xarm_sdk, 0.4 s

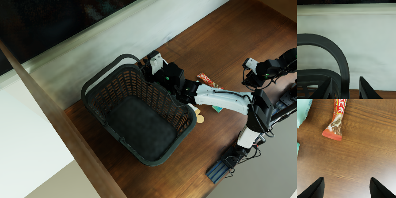R 217 -2 164, 45 9 -89, 20 -98 1, 48. L 533 417 333, 99 7 -11, 6 -100 -1, 30. Camera 121 720 1011, 35 -28 -89, -64 -77 -1
right.set_servo_cartesian([217.1, -1.8, 164.5, 179.4, -27.1, 12.1])
right.set_gripper_position(407)
left.set_servo_cartesian([533.4, 416.7, 332.7, -175.7, -83.4, -0.6])
left.set_gripper_position(256)

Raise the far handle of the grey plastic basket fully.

right.set_servo_cartesian([217.0, -1.9, 164.5, 179.4, -26.9, 12.0])
right.set_gripper_position(412)
left.set_servo_cartesian([544.0, 421.8, 328.9, -136.7, -72.4, -28.5])
left.set_gripper_position(257)
